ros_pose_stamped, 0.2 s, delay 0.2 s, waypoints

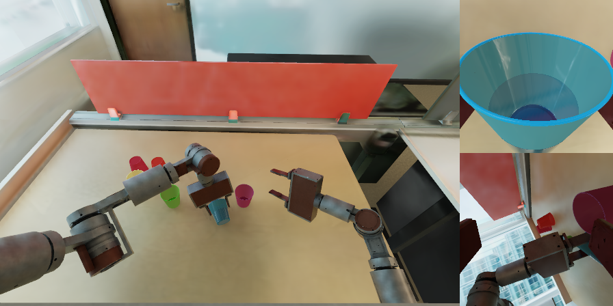R 518 -156 191, 64 71 -30, -42 0 -91, 78. L 500 46 40, -10 -22 -97, 35 -92 17, 73. Base. Camera 61 2 831, 68 0 -73, 0 -100 0
right_pose: {position: {x: 0.5175, y: -0.1558, z: 0.1913}, orientation: {x: -0.698, y: 0.402, z: -0.123, w: 0.580}}
right_gripper: {position: 0.0781}
left_pose: {position: {x: 0.5004, y: 0.0463, z: 0.0398}, orientation: {x: 0.977, y: 0.174, z: -0.071, w: 0.100}}
left_gripper: {position: 0.0728}
base: {forward: 0.0000, left: 0.0000, turn_left: 0.000}

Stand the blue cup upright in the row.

right_pose: {position: {x: 0.5172, y: -0.1547, z: 0.1913}, orientation: {x: -0.699, y: 0.402, z: -0.123, w: 0.579}}
right_gripper: {position: 0.0777}
left_pose: {position: {x: 0.5004, y: 0.0483, z: 0.0458}, orientation: {x: 0.977, y: 0.174, z: -0.071, w: 0.100}}
left_gripper: {position: 0.0317}
